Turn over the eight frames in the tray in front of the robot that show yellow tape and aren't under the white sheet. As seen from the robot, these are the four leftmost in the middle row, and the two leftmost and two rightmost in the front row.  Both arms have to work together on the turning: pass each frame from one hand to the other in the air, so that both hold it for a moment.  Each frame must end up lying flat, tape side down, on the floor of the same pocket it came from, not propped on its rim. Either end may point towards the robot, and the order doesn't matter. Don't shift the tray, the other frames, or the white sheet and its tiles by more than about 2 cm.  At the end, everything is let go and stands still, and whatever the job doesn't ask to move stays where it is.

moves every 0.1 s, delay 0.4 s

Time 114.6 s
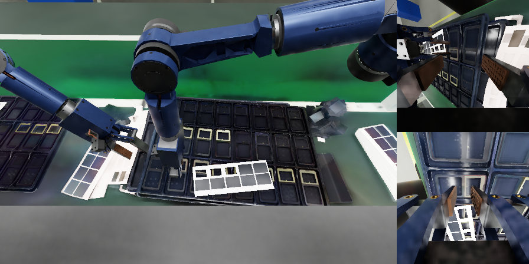C557 R484628303500600500510500600024 L459616310560579486421561505064 E500557

R499503500 L499500500
R499503500
R499503500
R499502500 L499500500
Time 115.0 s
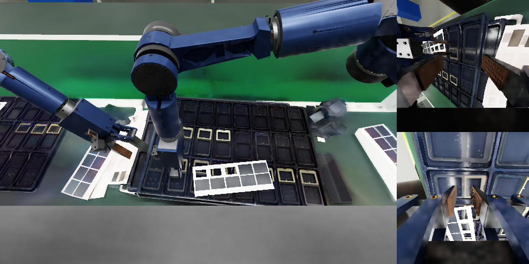C557 R484629303500600500510500600024 L459616310560579486421561505064 E500557

R500502500
R500502500
hold
hold
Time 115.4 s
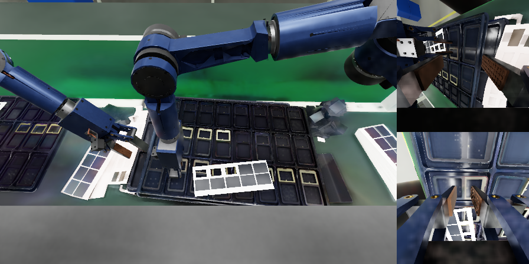C557 R484630303500600500510500600024 L459616310560579486421561505064 E500557

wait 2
R500505500
R500508501
R500507500
R500506500
R500505500
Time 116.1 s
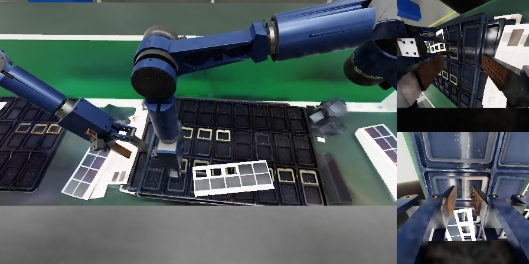C557 R484631303500600500510500600024 L458616310560579486421561505064 E500557

R500503500
R500501500500501500483
R500500500500501500482
R500500500500500500489
